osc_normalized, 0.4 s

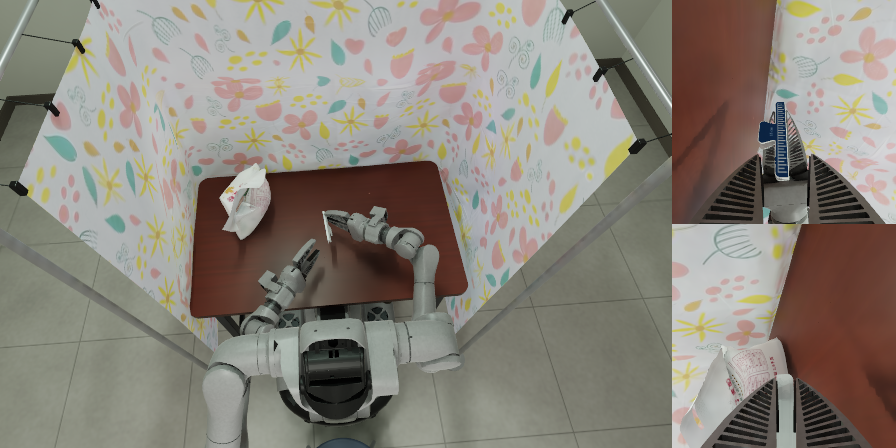R 560 -15 112, 57 74 -35, -27 -24 -93, 17. L 420 45 142, 83 -55 -10, 23 17 96, 49. Camera -199 -3 1386, 49 -2 -87, -8 -100 -2

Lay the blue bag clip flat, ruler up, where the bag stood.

[0.004, 0.060, 0.005, 0.070, 0.035, 0.024, 1.00, 0.001, -0.051, 0.010, -0.007, 0.010, -0.015, 0.16]
